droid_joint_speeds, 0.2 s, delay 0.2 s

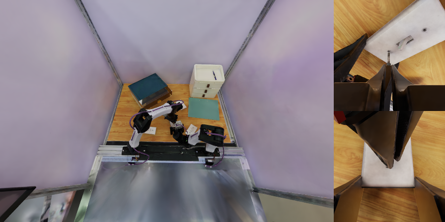R joints 73 99 21 46 52 26, 213 -40 26, 91 26 -32, 28 -96 1, 69. L joints -50 120 98 -69 1 -112, 236 -32 64, -3 1 -100, 88 -47 -3, 5. Camera -158 25 954, 50 1 -86, 2 -100 0

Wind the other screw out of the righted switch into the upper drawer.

[0.00, 0.00, 0.00, 0.00, 0.00, 0.00, 0.34, 0.01, -0.01, 0.00, 0.01, 0.00, 0.01, 1.00]
